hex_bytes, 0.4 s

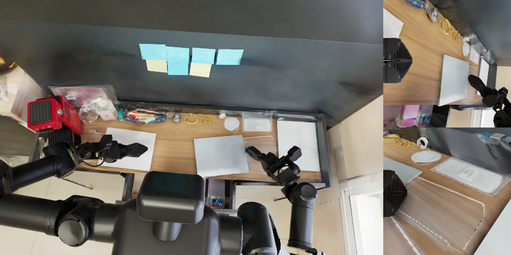R 291 1201 327, -44 67 60, 39 75 -54, 0. L -191 1124 305, 84 50 20, 24 0 -97, 0. Camera 1214, 1 94 34, 100 -2 0

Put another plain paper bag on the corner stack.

7C27D882A8267E57ECFFF800800800800800800FFF
